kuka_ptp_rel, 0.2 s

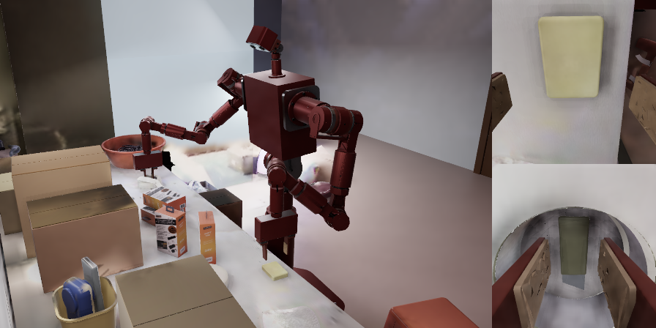R joints 134 -60 -76 -59 14 104 63, 445 -597 26, 0 0 -100, -100 -1 0, 28. L joints 73 84 -69 -122 -12 129 63, 257 401 82, 0 0 -100, -100 1 0, 74. Base. Head 0 60. Camera 926 1548 889, -41 -85 -34, -90 44 0

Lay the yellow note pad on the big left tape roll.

R: PTP_REL {A1 0.44, A2 0.26, A3 0.02, A4 -1.19, A5 0.05, A6 1.78, A7 0.03}
R: GRIP(26.4)
